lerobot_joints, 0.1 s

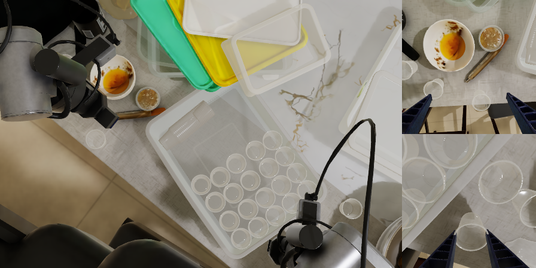R joints -39 -66 54 -136 -60 89 -35, 202 -214 39, 0 0 -100, 34 -94 0, 41. L joints -5 76 1 -141 71 92 49, 263 299 139, 21 -4 -98, -17 -98 1, 103. Camera 194 7 965, 14 8 -99, 51 -86 0
{"right_j1.pos": -39.1, "right_j2.pos": -65.8, "right_j3.pos": 54.4, "right_j4.pos": -136.0, "right_j5.pos": -59.9, "right_j6.pos": 89.1, "right_j7.pos": -35.0, "right_grip.pos": 40, "left_j1.pos": -5.1, "left_j2.pos": 75.8, "left_j3.pos": 1.4, "left_j4.pos": -140.7, "left_j5.pos": 71.3, "left_j6.pos": 91.6, "left_j7.pos": 49.4, "left_grip.pos": 100}

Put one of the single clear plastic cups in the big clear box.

{"right_j1.pos": -41.6, "right_j2.pos": -67.7, "right_j3.pos": 51.1, "right_j4.pos": -139.3, "right_j5.pos": -65.3, "right_j6.pos": 91.8, "right_j7.pos": -33.4, "right_grip.pos": 37, "left_j1.pos": 0.7, "left_j2.pos": 75.8, "left_j3.pos": 5.5, "left_j4.pos": -138.9, "left_j5.pos": 69.5, "left_j6.pos": 88.6, "left_j7.pos": 51.4, "left_grip.pos": 60}
